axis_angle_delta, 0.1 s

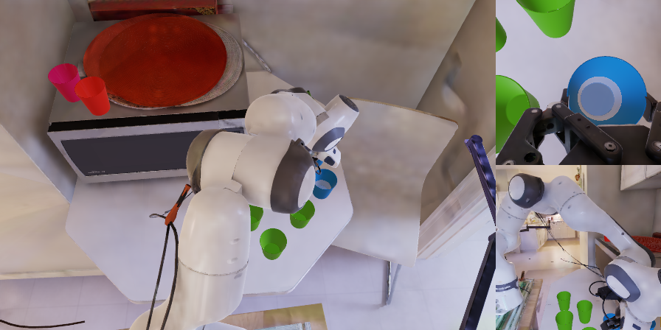R 492 -253 65, -13 49 -86, 97 26 0, 76. Camera -96 -73 1093, 54 -7 -84, -13 -99 0

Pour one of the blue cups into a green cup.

position: 0.2 -0.1 -0.5; rotation: -0.16 -0.01 0.99 0.3; gripper: 3.7
